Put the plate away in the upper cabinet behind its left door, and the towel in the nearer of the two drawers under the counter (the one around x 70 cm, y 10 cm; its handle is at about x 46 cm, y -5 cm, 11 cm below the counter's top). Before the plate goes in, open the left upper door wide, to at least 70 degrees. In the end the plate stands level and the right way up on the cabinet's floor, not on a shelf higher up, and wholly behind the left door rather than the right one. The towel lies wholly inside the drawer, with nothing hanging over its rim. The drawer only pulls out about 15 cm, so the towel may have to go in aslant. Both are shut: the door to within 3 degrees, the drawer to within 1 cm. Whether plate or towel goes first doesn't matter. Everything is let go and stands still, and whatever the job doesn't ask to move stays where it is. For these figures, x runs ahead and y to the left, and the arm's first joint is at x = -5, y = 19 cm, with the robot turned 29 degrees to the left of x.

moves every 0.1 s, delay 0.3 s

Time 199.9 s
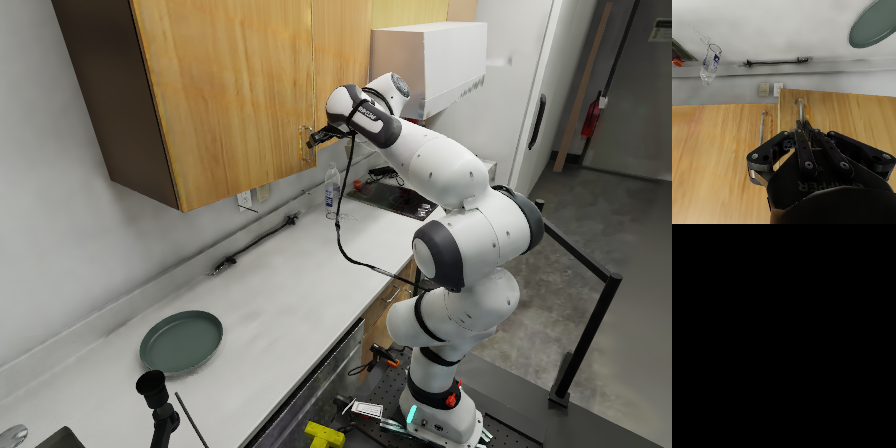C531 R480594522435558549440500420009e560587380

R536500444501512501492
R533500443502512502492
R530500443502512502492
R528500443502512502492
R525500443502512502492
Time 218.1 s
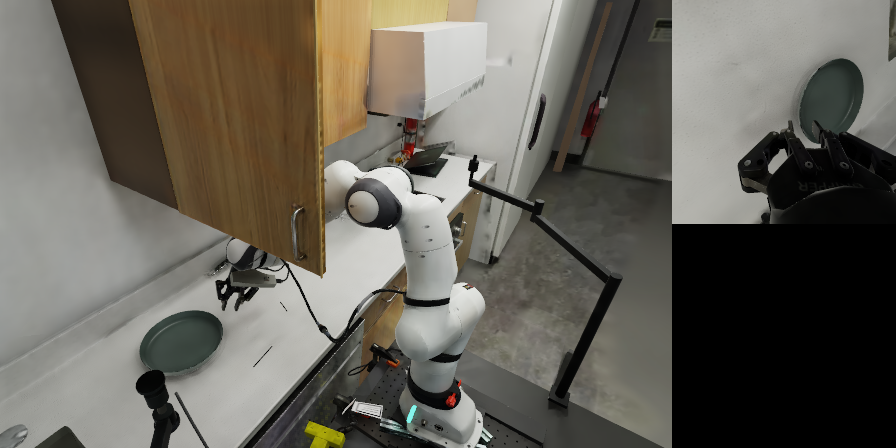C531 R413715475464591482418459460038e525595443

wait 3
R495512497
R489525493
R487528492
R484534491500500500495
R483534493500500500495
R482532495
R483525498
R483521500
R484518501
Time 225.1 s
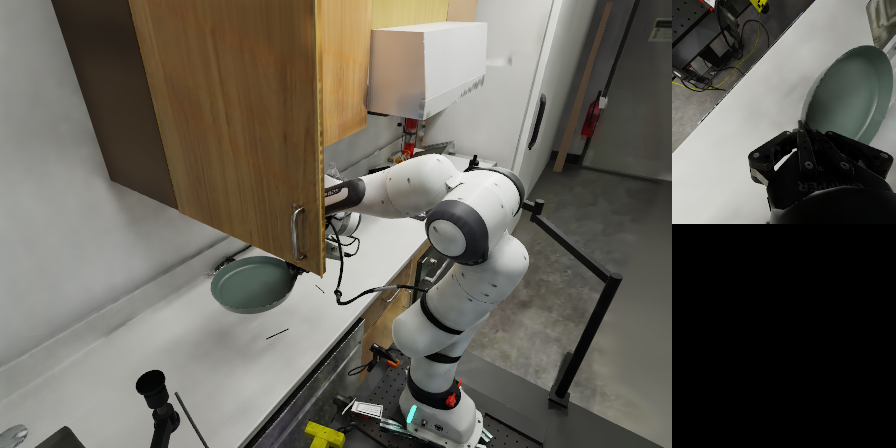C531 R470680476460591490410459483003e566582395

R537430509503513499498
R531425509503513499498
R527422511502514499498
R521420510502515499498
R517419509502515498498
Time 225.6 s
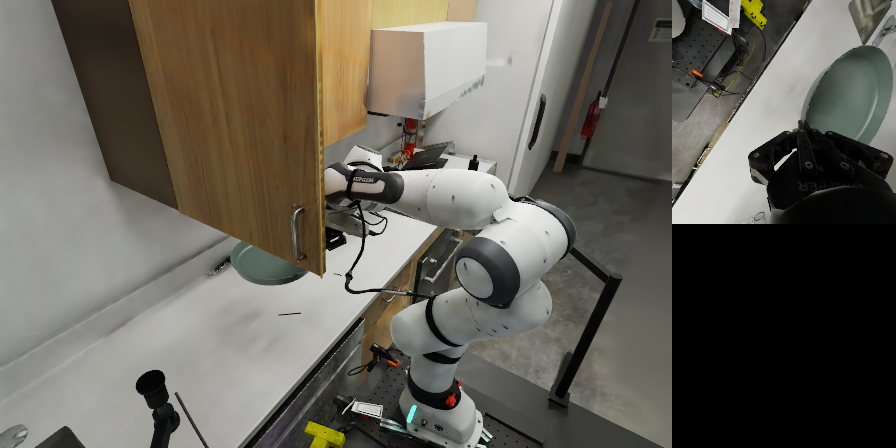C531 R486657477458591496409458496003e575590377

R511419507502516498498
R506419505501516498498
R500418502501517498498
R495418501501517497498
R491417500501517497498
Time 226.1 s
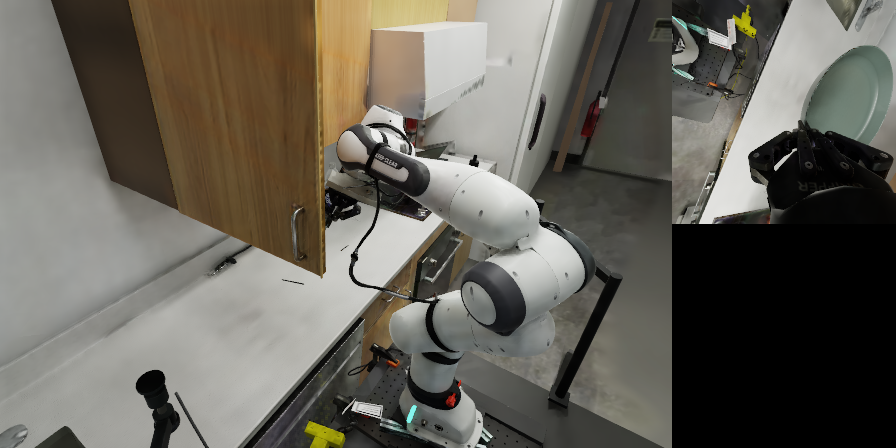C531 R493629475458590505411457514003e576595368

R488417499501518497498
R489440505501513497498
R489464511501507497498
R490484517500503496498
R491494520499501496498
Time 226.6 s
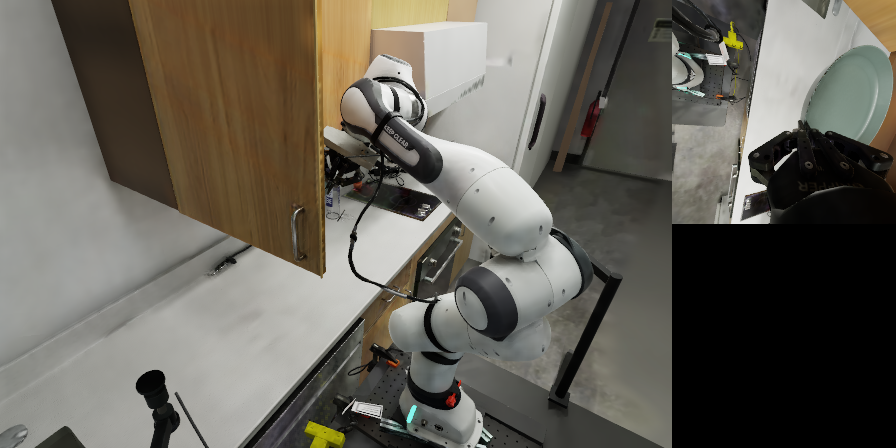C531 R493601469459590514416457532003e574595367

R491495519499501497498
R491494518
R492494514
R494494510
R496496505
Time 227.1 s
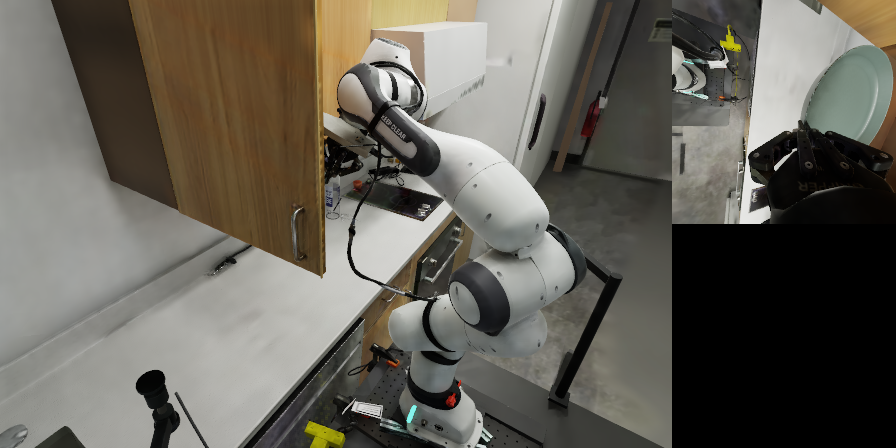C531 R492599471461591515416458535003e571593369

R499497501
hold
R502500498
R502501498
R502502498
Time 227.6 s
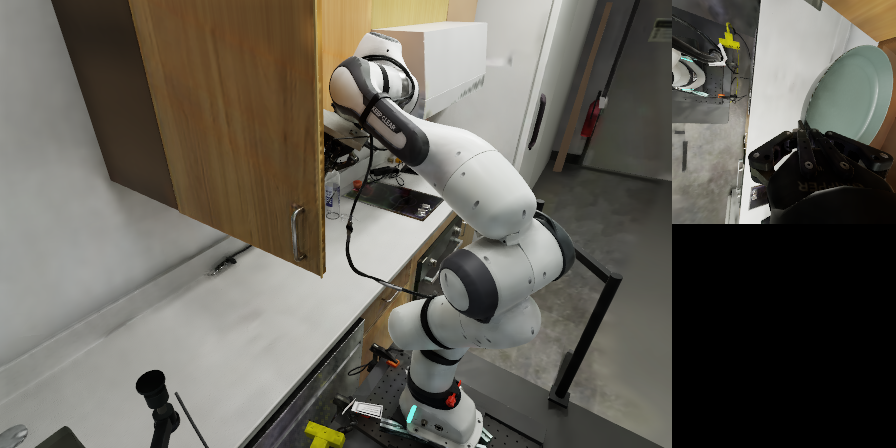C531 R491597474462592515415460535003e569591372

R502502498
R501502498
R501502498
R501502498
R501503499
R501502500
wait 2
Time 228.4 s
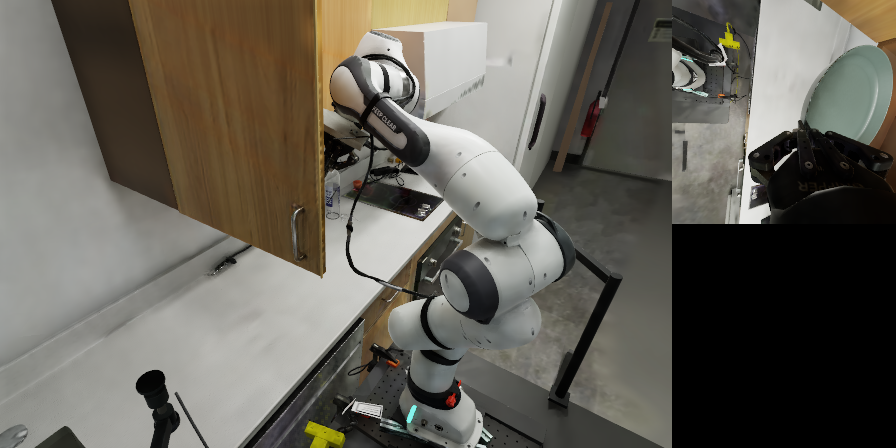C531 R491597473463591515415460535003e569591372

hold
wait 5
R486500508
R473501516
R464501521
R455502525
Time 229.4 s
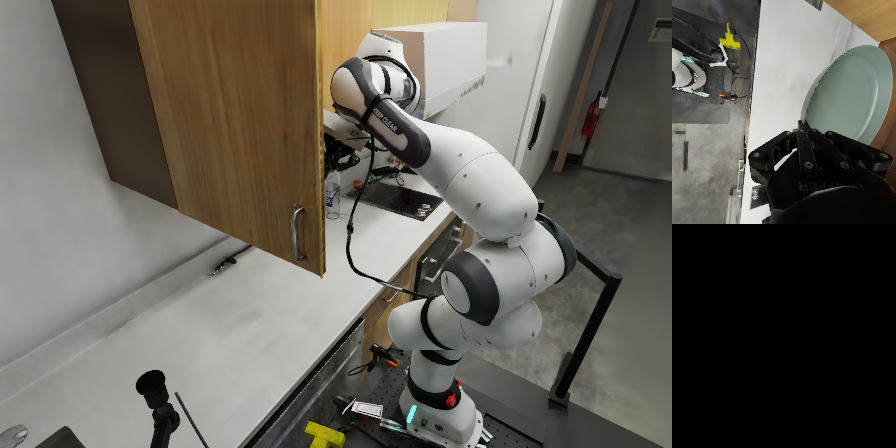C531 R491597473462591515416459535003e569591373

R451500528
R453497528499501500498
R453496529
R453495530
R456495529
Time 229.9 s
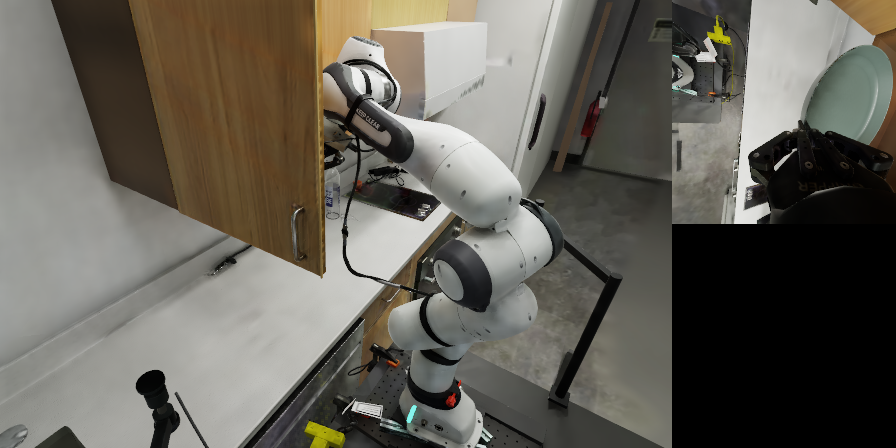C531 R479599481462591516416459534003e565588379

R456496531
R455496532
R457496531
R455496531499501499498
R454495532
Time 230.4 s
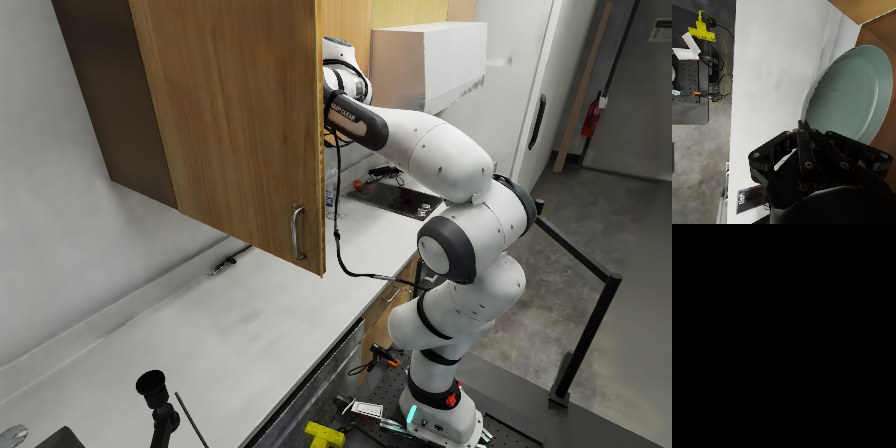C531 R464600490462591517416459535003e560583392

R455495531
R454495532498501501498
R454495533
R455495532
R454495532498501501498
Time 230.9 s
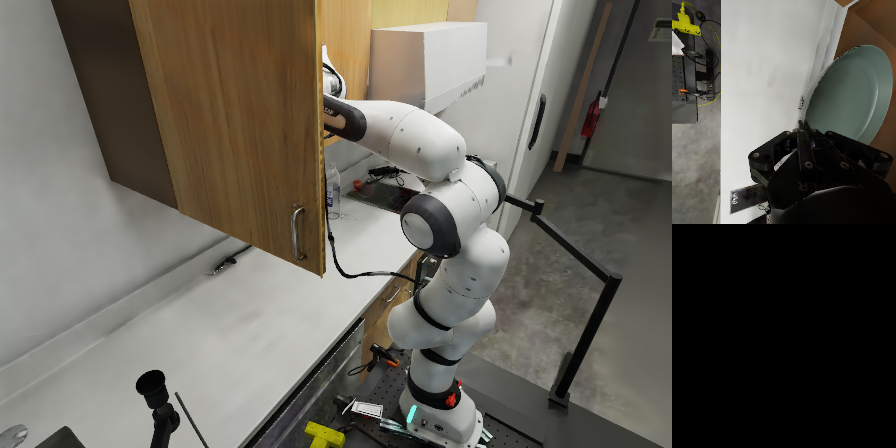C531 R450601499464592517415460535003e553581407

R454495531
R455495529498501502498
R465495522497501502498
R471498519497501502498
R476500516497501501498
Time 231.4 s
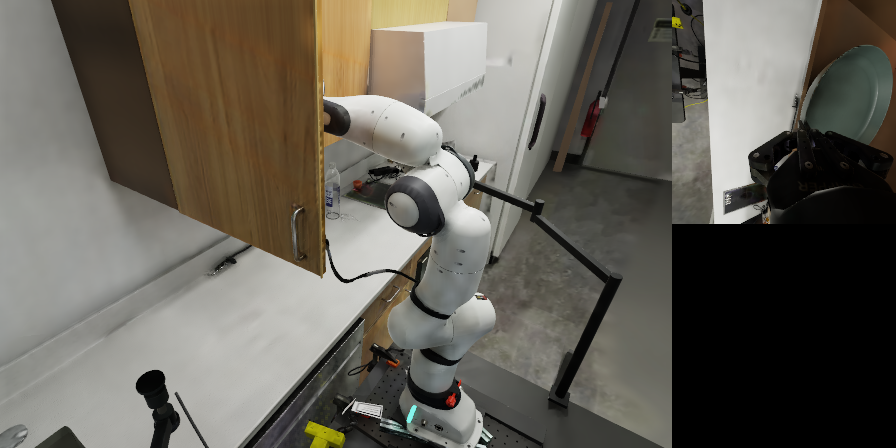C531 R436601509464592519416460536003e547582424

R481501512497500501498
R486505509497500500498
R490507506497500500498
R494508505
R496504504
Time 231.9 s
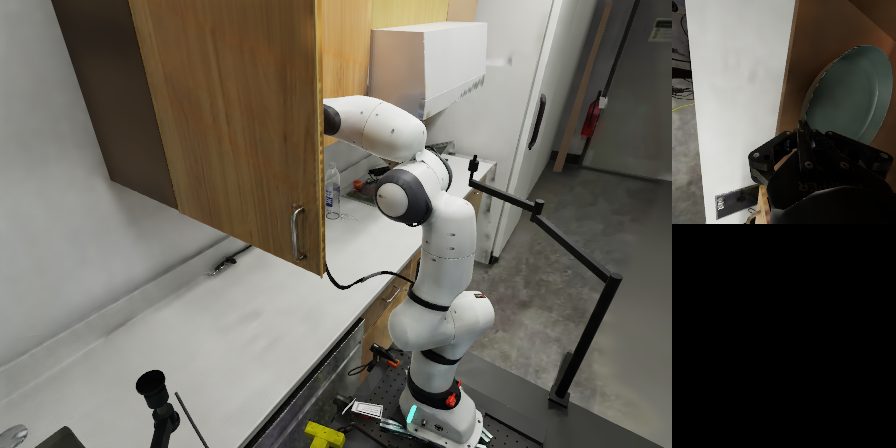C531 R427602515463591518416459536003e542585435

R497504503
R497505503
R497508503
R497510502
R497508502
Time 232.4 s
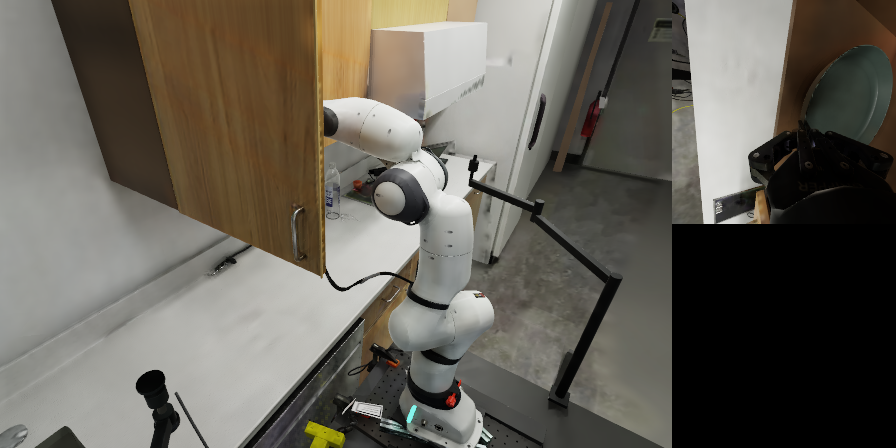C531 R426605516463591517416460536003e541586437

R498506502
R499503502
R499502502
R499502502
R499502502
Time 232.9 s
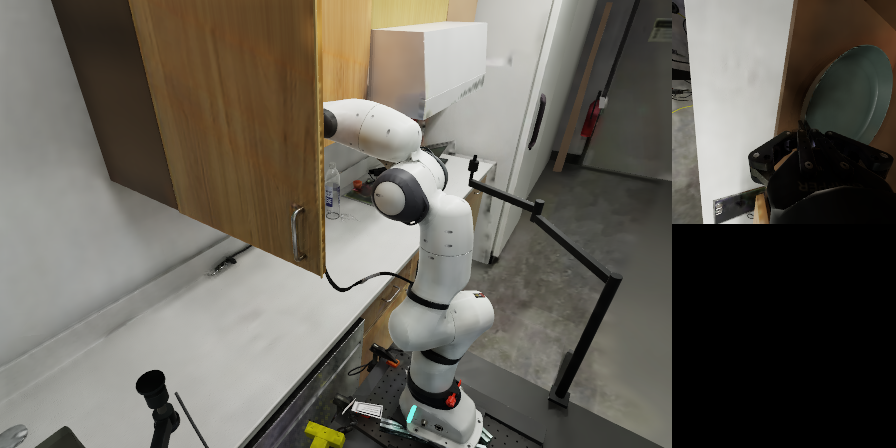C531 R426607516464592517416460537003e541586437

R500502502
hold
hold
hold
hold
hold
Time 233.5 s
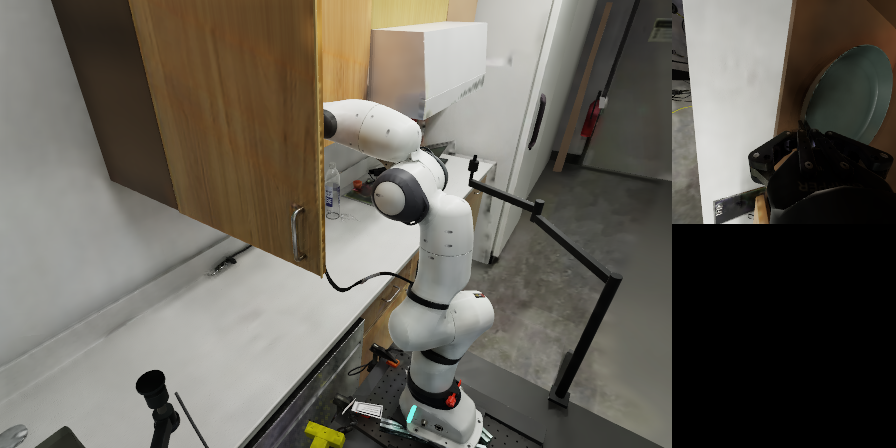C531 R426607516463591517416460537003e541586437

hold
hold
hold
R499499499500500500526
R499499499500500500526
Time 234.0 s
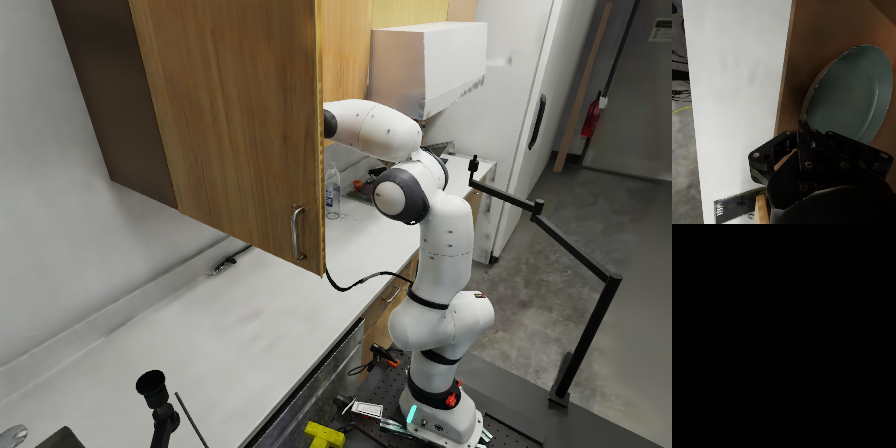C531 R426607516463591517416460537003e541586437

R500499500500500500524
R501500500500500500514
R501500500500500500505
hold
hold
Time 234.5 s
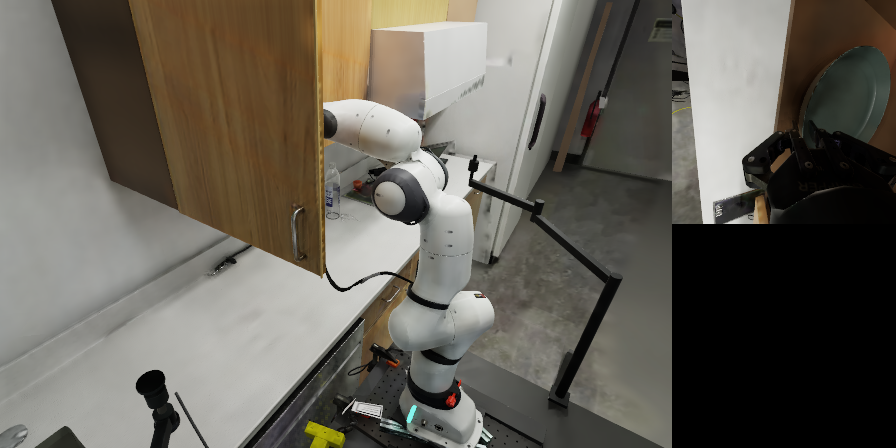C531 R426607516463591517417459537029e541586437

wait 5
R508486497
R514470495
R525459490
R534453484500498500500
R541460481500497501500
R546468479501496502500
R549477479502496502500
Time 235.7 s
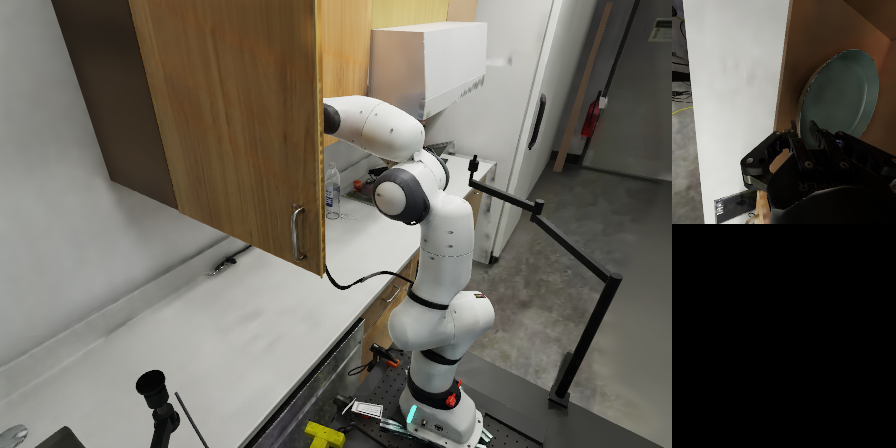C531 R429598514461591517418457538029e543585434

R540490484502497500500
R541494482503497499500
R542495480503496499500
R546493478502496501500
R539495483502497500500
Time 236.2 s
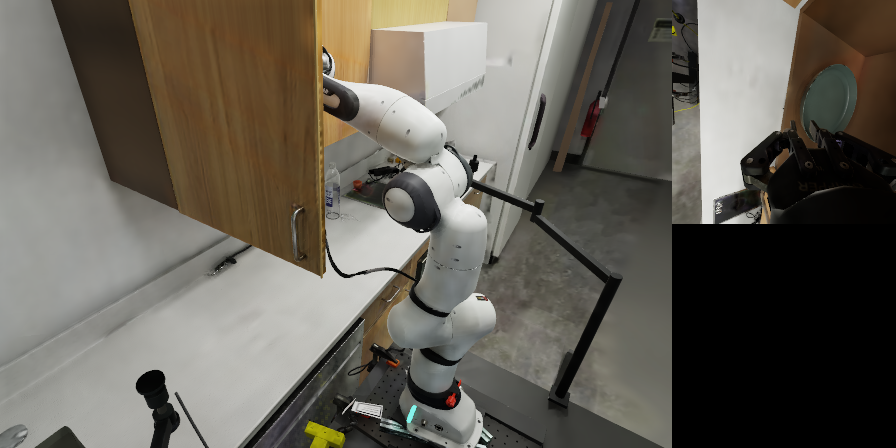C531 R441586508455588516419452534029e549582423

R541493481502497500500
R542493479502496501500
R543491478502495501500
R537494481502496501500
R533495482502496500500
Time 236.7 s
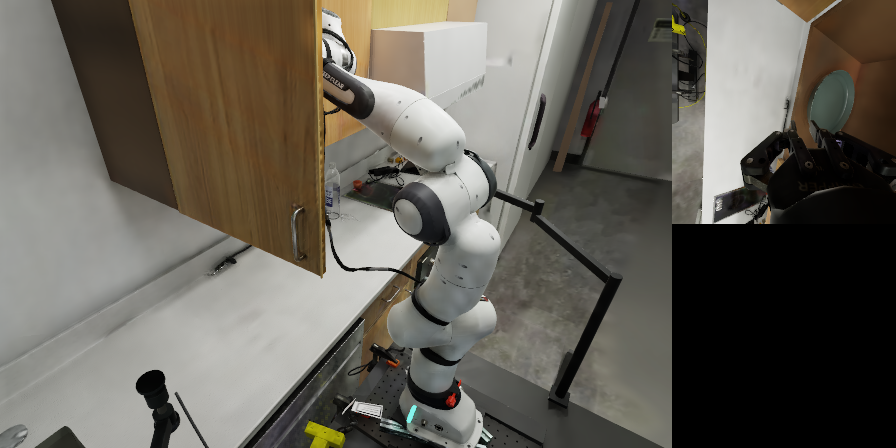C531 R453581502451586516420449530029e554581410

R528497482501496500500
R524498484501496500500
R521499486501496500500
R518500488500496500500
R515501488500496500500
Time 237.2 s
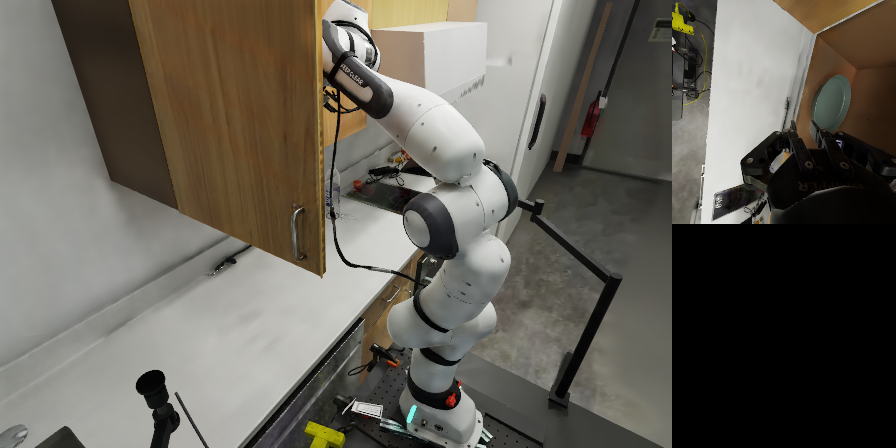C531 R464577497448584517421445527029e557581400

R513501489500496499500
R512501490500496499500
R511501490500496499500
R511501490500496500500
R509502491500497499500
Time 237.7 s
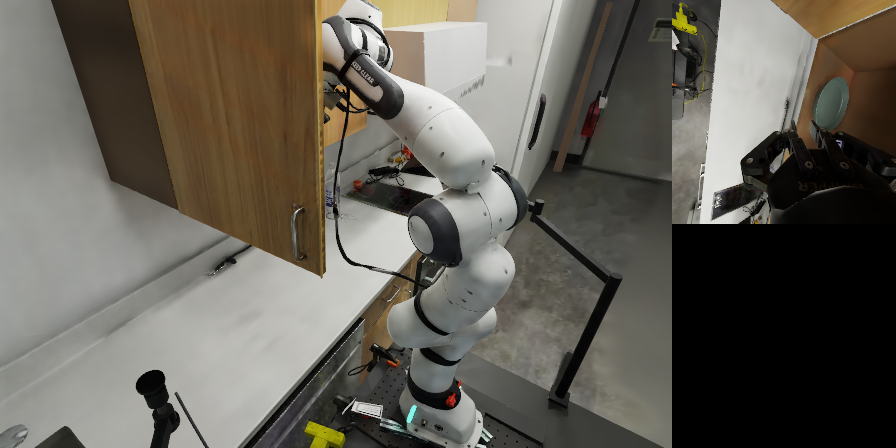C531 R469575495447583517421444525029e559582396

R506503491499497499500
R504504492499497499500
R502504493499497499500
R502504494499497498500
R502503494499497498500
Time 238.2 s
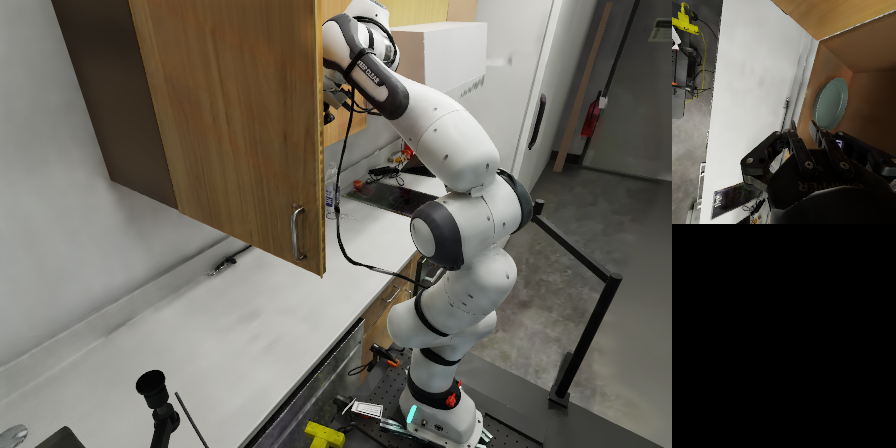C531 R472574493446582518422443525029e560582394

R502502495
R502501498
hold
hold
hold
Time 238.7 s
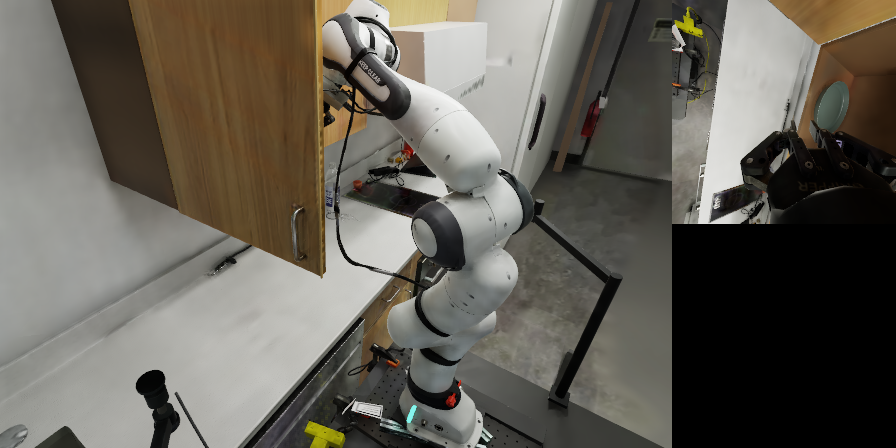C531 R472575492446583515421444524029e560582394

hold
R513499494506496496500
R526498486511492492500
R525497485511493492500
R531495480513492491492
R535497477515490490492
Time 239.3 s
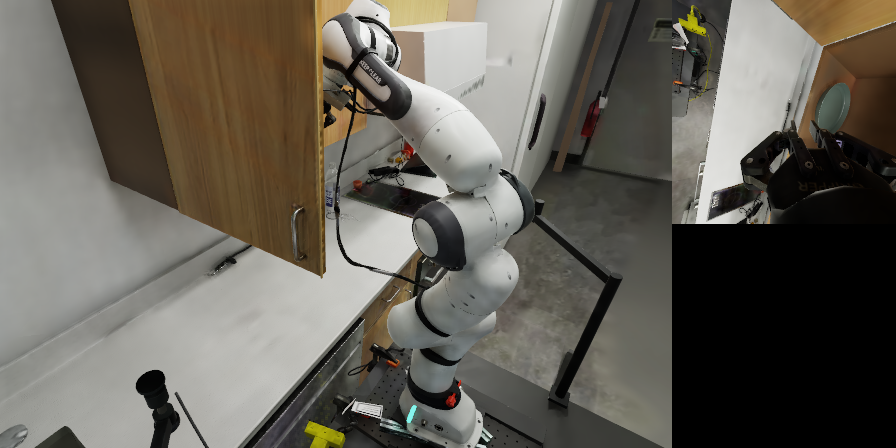C531 R474575491448584516418446518029e561583393

R529500482512492491493
R532501480513492491500
R535501479514490489500
R528502484512492491500
R531501481513491491492
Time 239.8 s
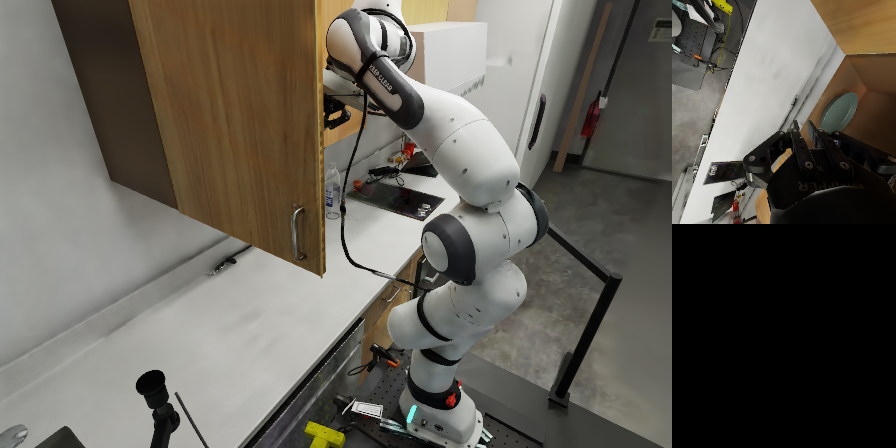C531 R485572483456587524411455501020e564585385

R534501479514490490492
R528502483512492492493
R529501479513492491500
R531501476514491490500
R525502480511493492500
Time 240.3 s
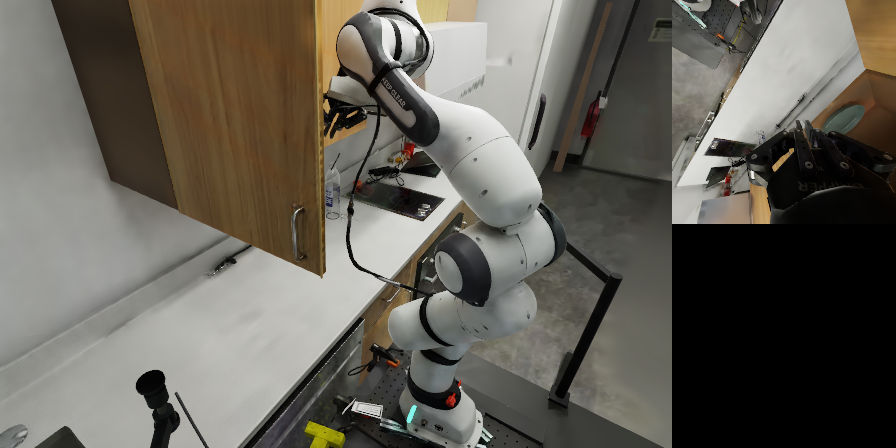C531 R497571476464587533407468483012e569589377

R526502476511493492492
R528502472512492492492
R522502477510493493494
R523502472510494494500
R524502469511494493500
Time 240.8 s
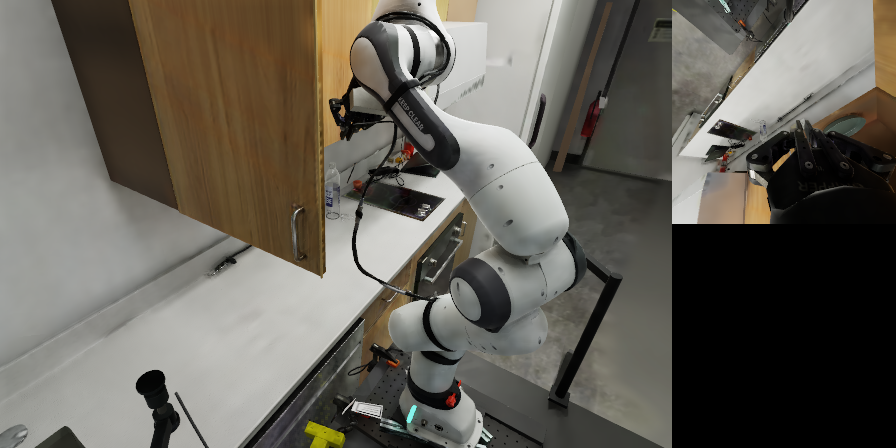C531 R506570467470586541406481470003e574595368

R520502474509495494500
R519502469509496495490
R518502465509496495497
R516502468508497496497
R514502463507498497500
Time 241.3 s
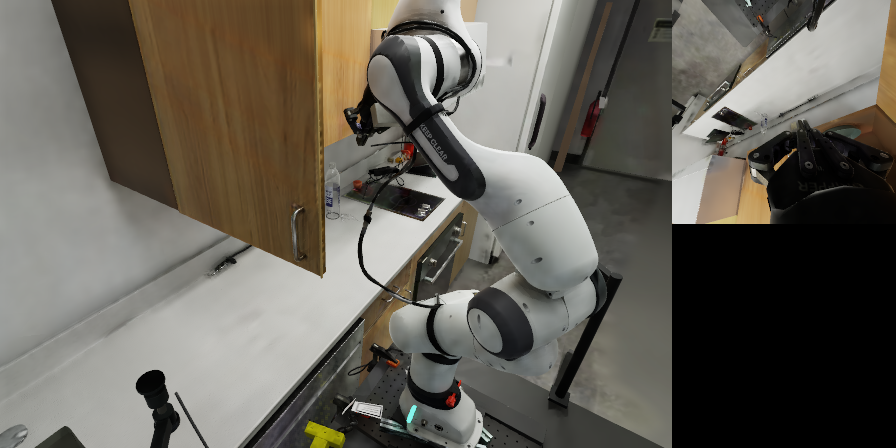C531 R514569456472583548408492461004e579602360

R512503460507499497500
R510503459506499497500
R508503457506500498500
R507503456505501499500
R505502454505502500500
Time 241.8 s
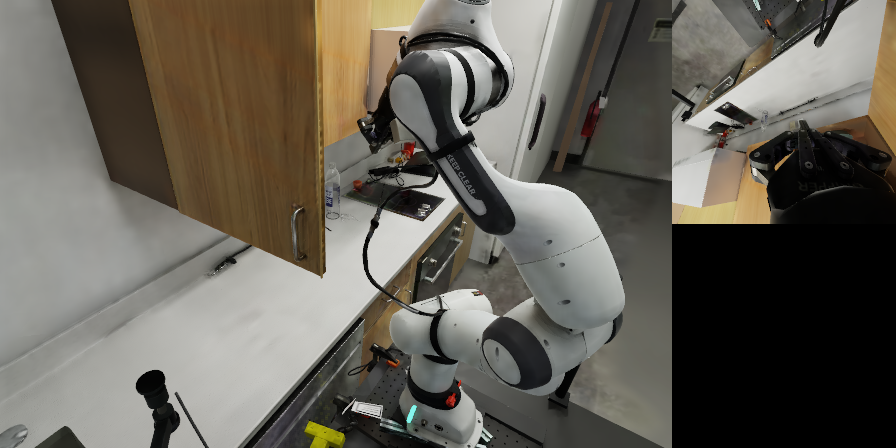C531 R520569441473581552410497457000e584610354

R502501465504503500500
R498499463503503501500
R495499460503503501500
R493498455502503501500
R488498450503504502500
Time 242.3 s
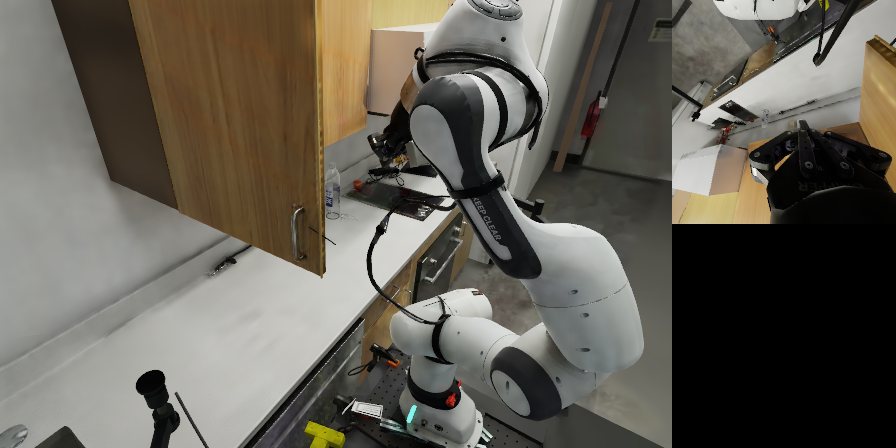C531 R524570426474578556410500457000e586618348

R483498448503504503500
R481499450503504503500
R476499452503505502500
R472499455503506502500
R468499456503507502500
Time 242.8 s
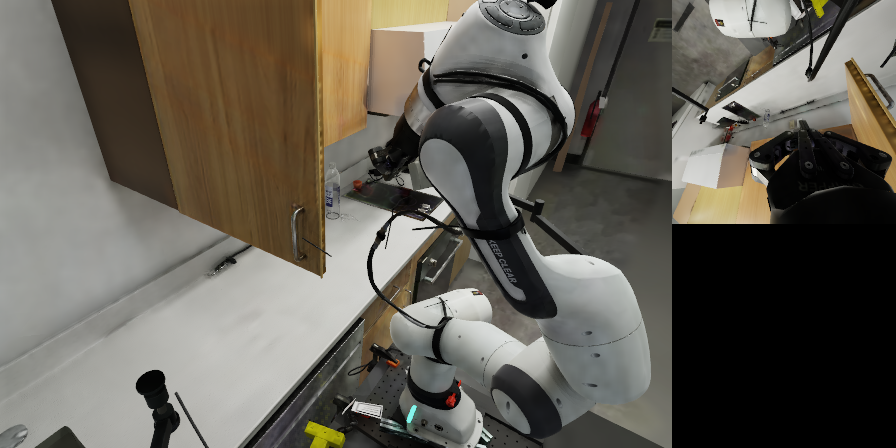C531 R523571409475576560408501460000e586622346

R473498470502506501500
R471498471502506501500
R468498470502506502500
R463499464502506502500
R469498472501505502500
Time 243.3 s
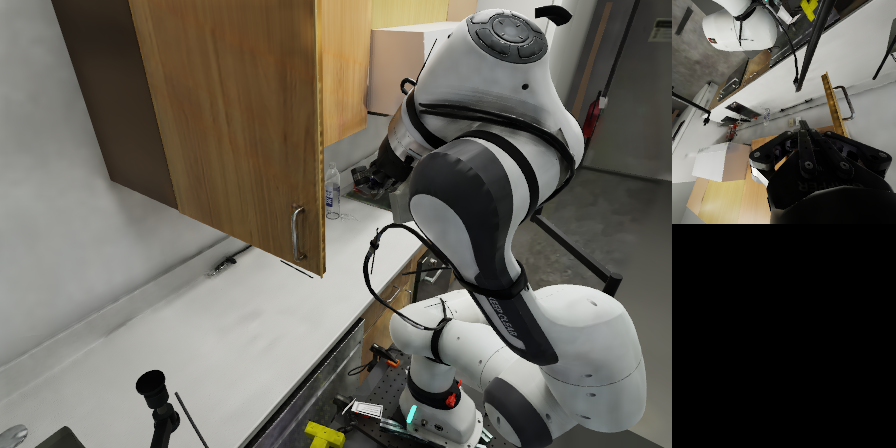C531 R516571395477573564407501464000e582624343

R463498477502506501500
R457498481501506501500
R457499485501505501500
R452499496500505501500
R448498506499505501500
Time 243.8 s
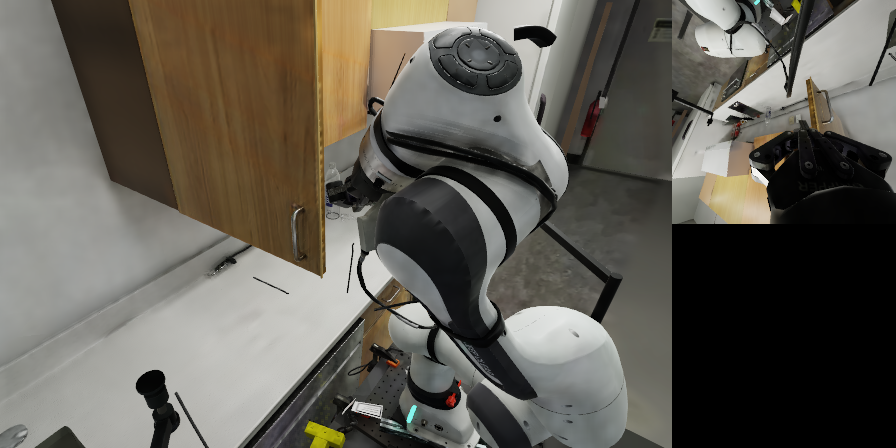C531 R506572384479571568405500470000e575625341

R447498512499504501500
R444496520
R443496525
R446497525500501502500
R466497531500499502500
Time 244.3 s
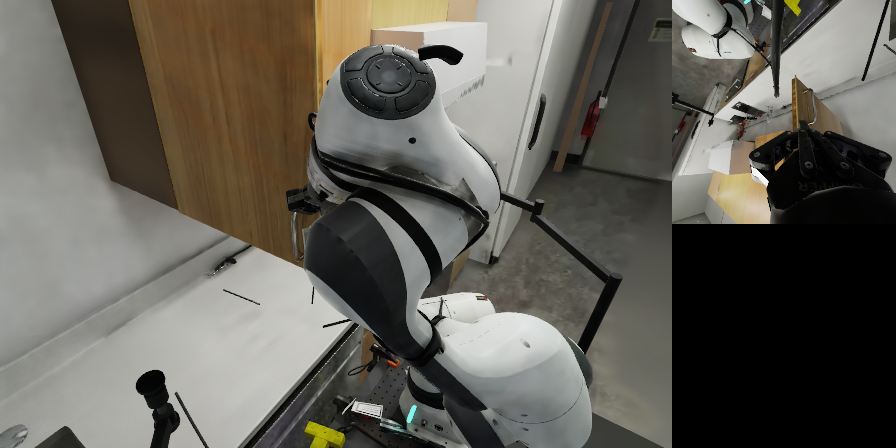C531 R493574385483570570403501475000e567623341

R484498537500497502500
R495499532500496502500
R505500536500494501500
R512500539502493501500
R516501542503493501500
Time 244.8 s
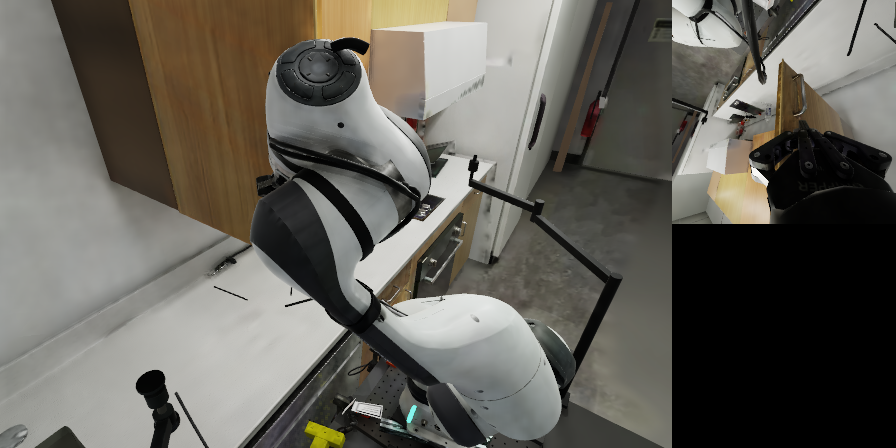C531 R484573396483570570403500476000e563621342

R517502547503493501500
R517503548504493500500
R516503549504493500500
R514503550505494500500
R513503551505494501500
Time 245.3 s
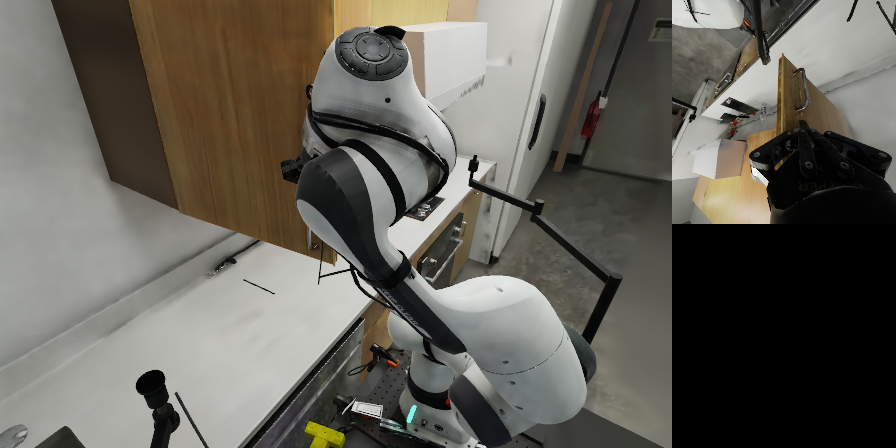C531 R492572409476570567406499467000e571621343

R511503550505494501500
R509503551505494501500
R508502551505494501500
R507502550505494501500
R504502550505494500500
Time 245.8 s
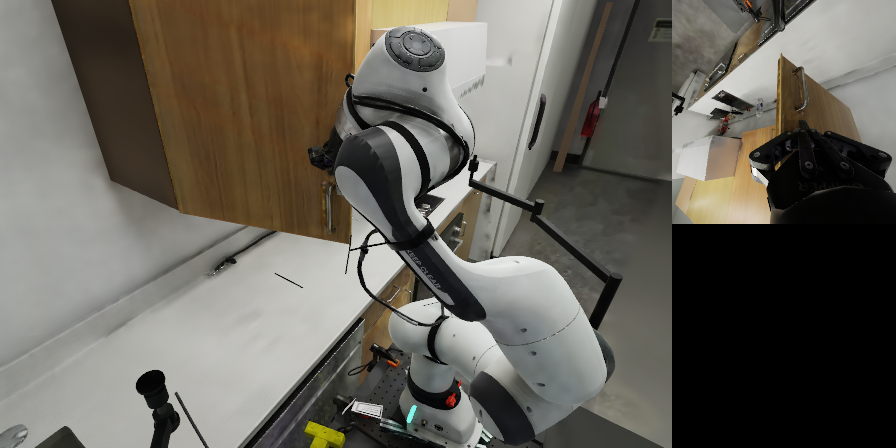C531 R499572426470569566409498459000e579621344

R502501551504494500500
R500500551504494500500
R496499553504493500500
R494498554503493501500
R492498553503493501500
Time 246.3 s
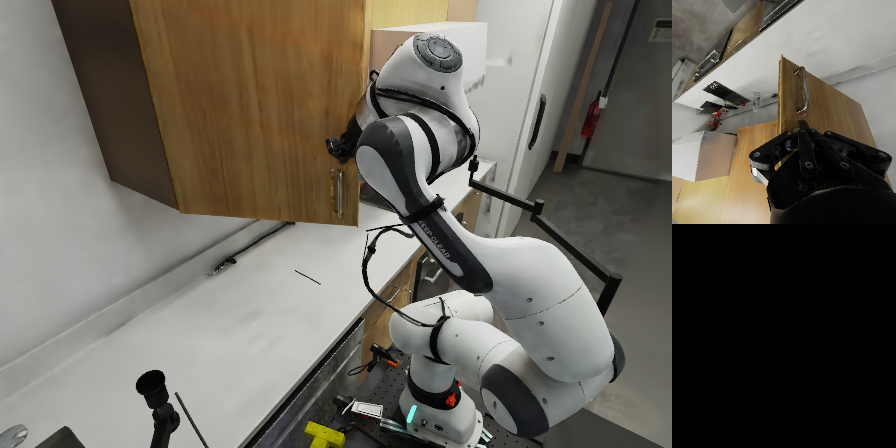C531 R503573444464567565412499453000e583620346

R490497553503493500500
R488497553503493500500
R487496553503493500500
R485496553503493501500
R483496553503493501500
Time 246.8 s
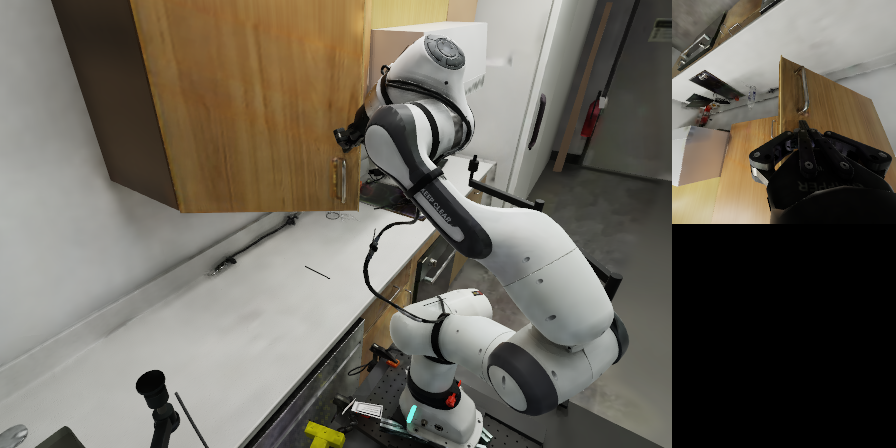C531 R504574462458565563416499446000e585613351

R482496552503493501500
R480495552503493501500
R478495551503493501500
R477494550503493501500
R474493549503493501500
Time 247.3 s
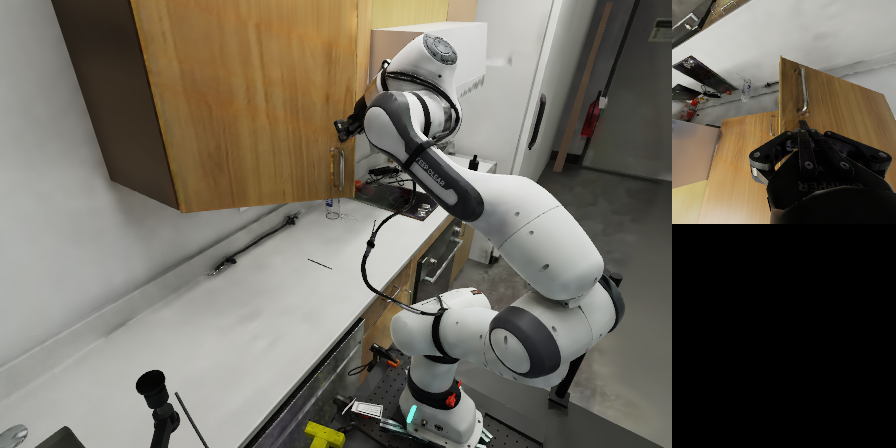C531 R502574480452564560421499439000e586604360

R472491549503493502500
R471489548503493502500
R468489548502493502500
R466488548502492503500
R465488547502492503500
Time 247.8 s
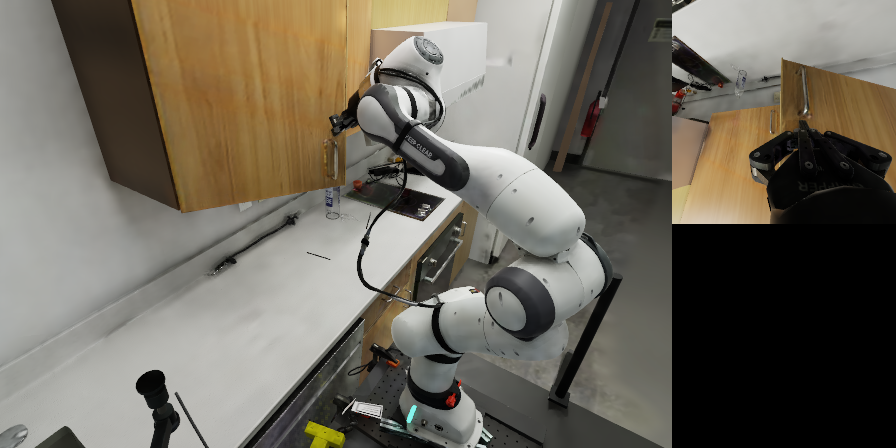C531 R496575497448563558426500433000e585595371

R462488546502492503500
R461488545502493503500
R460488544502493504500
R458488543503493504500
R457488543503493504500
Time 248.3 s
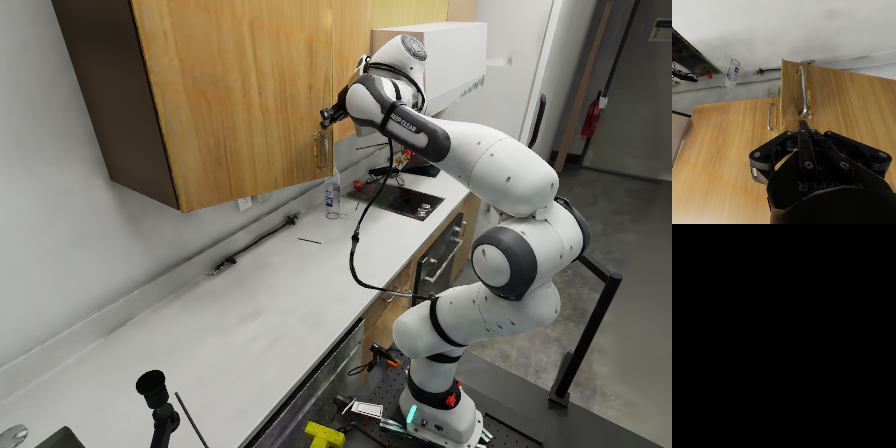C531 R488576513443562554431500427000e581587385

R457488542502493503500
R467487531502494503500
R468487528502495503500
R470487525502496504500
R471487523502496504500
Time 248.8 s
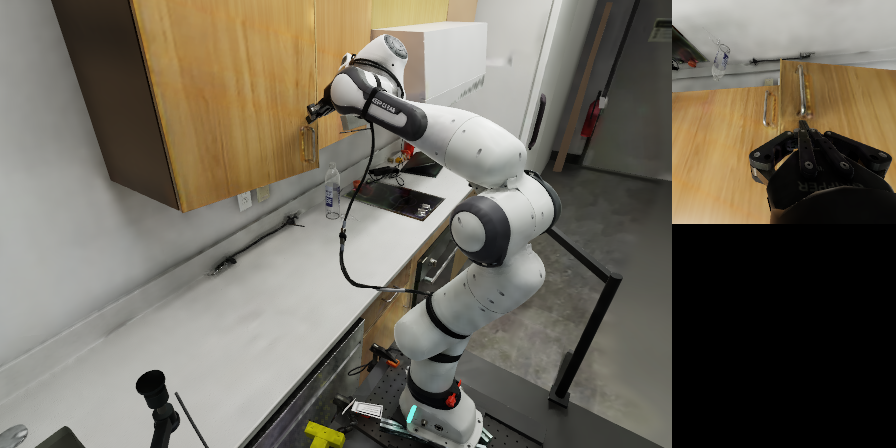C531 R476576526438561550437500422000e575582399

R476488520502497504500
R478488518502497503500
R480489516502497503500
R481489514502497503500
R483490513502498503500
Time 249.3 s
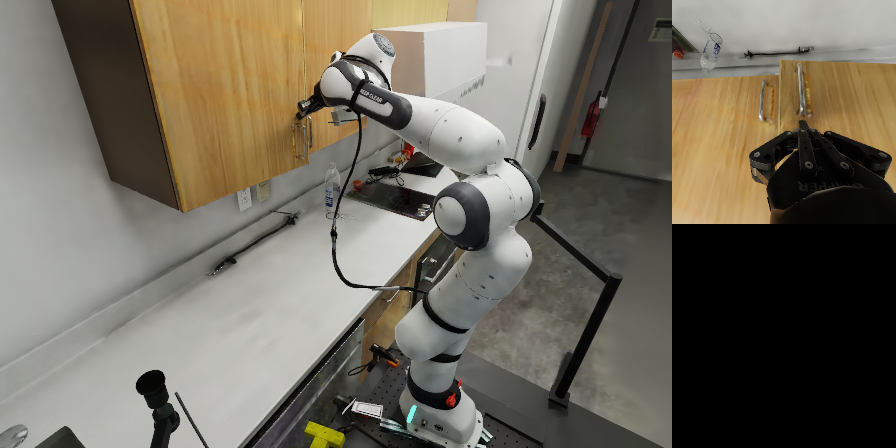C531 R469575533436560547441500420000e570580407

R486490511502498503500
R486490510502499503500
R486490510502499503500
R487490509501499503500
R488491509501499503500
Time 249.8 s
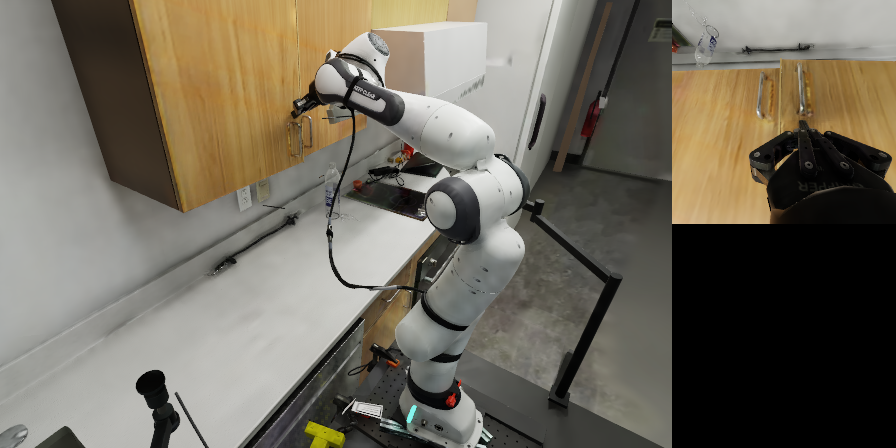C531 R466575535435560546442500418000e567580411

R488491509501499503500
R490492508501499503500
R491492506501499503500
R493492505501499503500
R493492505502499503500
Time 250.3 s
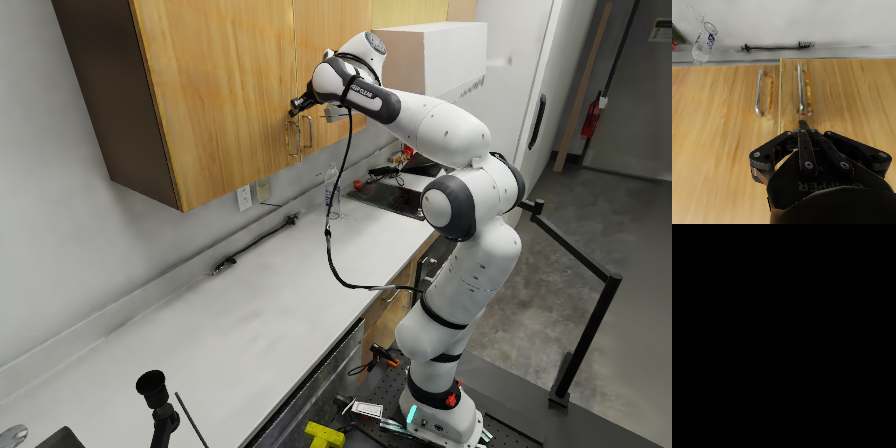C531 R464575537434560546443500418000e566580412

R493492504502499503500
R493492504501499503500
R494493504
R496495504
R497497503
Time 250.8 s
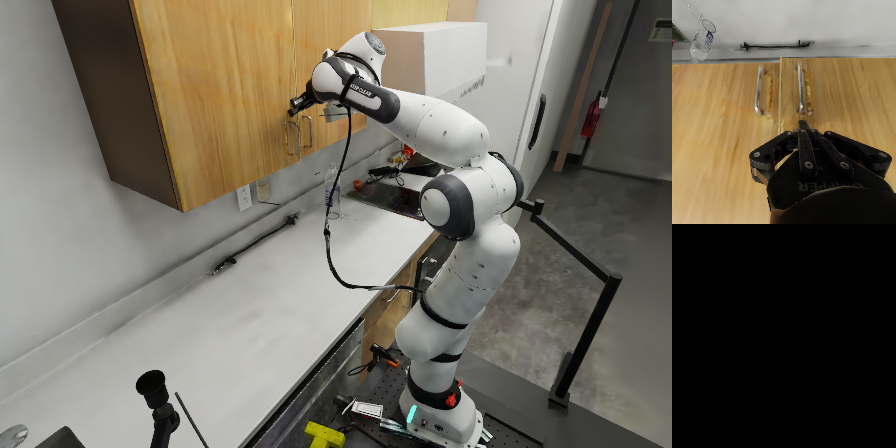C531 R463574537433559546444500417000e565580413

R499499502
hold
hold
hold
hold
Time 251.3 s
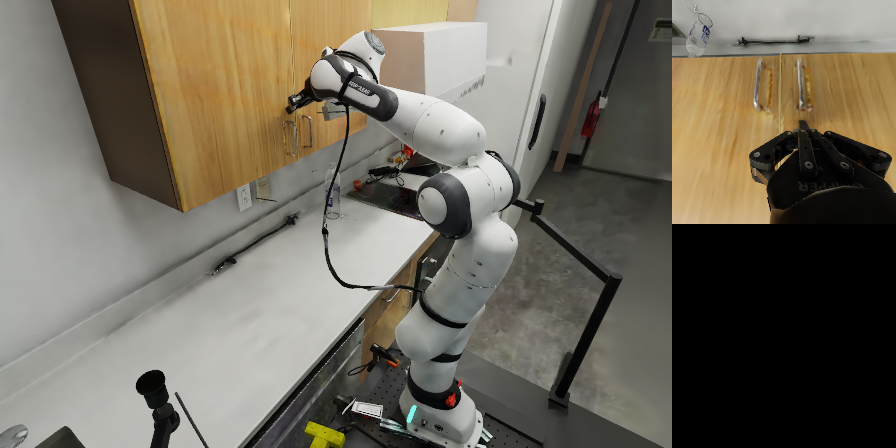C531 R462573539432558546444500417000e564580414

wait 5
R513499491500500500529
R525497483500500500529
R534496477500500500540
R537499473500500499540
R535502472499500499538
R526506477499500498529
